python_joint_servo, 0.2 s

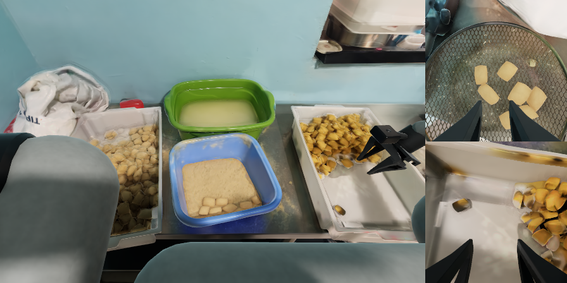R joints 16 85 21 -105 23 -17 -85, 423 -367 131, -4 52 -85, 99 13 4, 45. L joints -13 103 -38 -89 103 23 -5, 354 620 94, 41 18 -89, 42 -91 1, 27. Torso joints 706. Base. Camera 62 59 585, 70 0 -71, 0 -100 1
right.servo_j([0.283, 1.488, 0.368, -1.829, 0.396, -0.294, -1.491])
right.gripper.move(0.045)
left.servo_j([-0.222, 1.802, -0.664, -1.556, 1.791, 0.393, -0.095])
left.gripper.move(0.027)
torso.move(0.706)
base.move(0.000, 0.000, 0.000)

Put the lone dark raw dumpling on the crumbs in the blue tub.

right.servo_j([0.216, 1.461, 0.250, -1.829, 0.260, -0.459, -1.508])
right.gripper.move(0.044)
left.servo_j([-0.313, 1.955, -0.809, -1.727, 1.859, 0.248, -0.070])
left.gripper.move(0.029)
